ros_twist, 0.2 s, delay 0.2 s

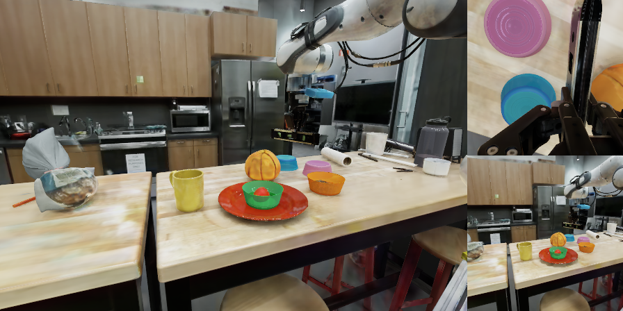R 589 -129 167, 0 2 -100, -8 100 2, 16. Camera 45 582 299, 78 -58 -24, -60 -80 -1

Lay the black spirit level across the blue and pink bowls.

twist: {linear: {x: 0.000, y: -0.044, z: -0.126}, angular: {x: -0.01, y: 0.01, z: 0.06}}
gripper: {position: 0.000}
